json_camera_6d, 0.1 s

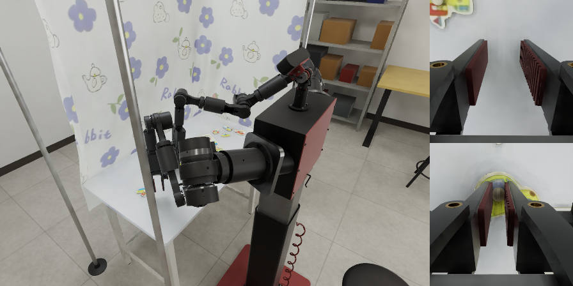R -204 107 1395, -11 85 51, -45 -50 74, 11. L -265 214 1227, 0 82 58, 97 -14 20, 31. Camera 931, 0 -83 -56
{"right": {"position": [-0.204, 0.107, 1.395], "rotation": [-0.886, 0.147, -0.440, -0.450, -0.504, 0.737], "gripper": 0.011}, "left": {"position": [-0.265, 0.214, 1.227], "rotation": [-0.243, -0.558, 0.793, 0.970, -0.139, 0.200], "gripper": 0.031}}

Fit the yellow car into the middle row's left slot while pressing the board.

{"right": {"position": [-0.206, 0.097, 1.413], "rotation": [-0.961, 0.050, -0.274, -0.256, -0.544, 0.799], "gripper": 0.000}, "left": {"position": [-0.265, 0.214, 1.227], "rotation": [-0.244, -0.558, 0.793, 0.970, -0.141, 0.199], "gripper": 0.032}}
